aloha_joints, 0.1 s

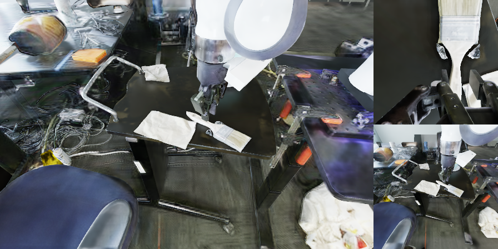R joints 24 31 -9 -142 35 172 13, 430 69 47, -1 0 -100, 53 85 0, 33. Camera 439 463 386, 10 -71 -70, -99 -13 -1
[0.427, 0.545, -0.152, -2.482, 0.607, 3.005, 0.233, 0.38]

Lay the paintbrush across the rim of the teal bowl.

[0.430, 0.551, -0.152, -2.478, 0.608, 3.006, 0.238, 0.38]
